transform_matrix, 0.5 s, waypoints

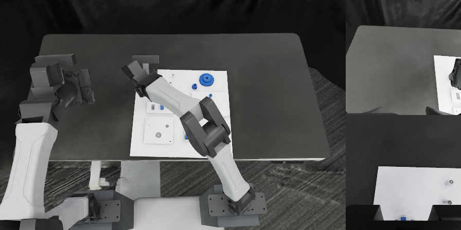R 453 41 32, 64 -5 -76, -6 -100 1, 22. L 339 249 225, 74 0 -67, 1 -100 1, 74. Camera -39 -22 909, 39 -2 -92, -5 -100 1
right matrix: 0.763 -0.056 0.644 0.453 -0.034 -0.998 -0.047 0.041 0.645 0.014 -0.764 0.032; gripper: 0.022
left matrix: 0.672 0.009 0.741 0.339 0.013 -1.000 0.001 0.249 0.741 0.009 -0.672 0.225; gripper: 0.074

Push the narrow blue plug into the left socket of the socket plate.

right matrix: 0.760 -0.056 0.647 0.455 -0.038 -0.998 -0.042 0.043 0.648 0.007 -0.761 0.031; gripper: 0.023
left matrix: 0.673 0.010 0.740 0.339 0.013 -1.000 0.001 0.249 0.740 0.009 -0.673 0.224
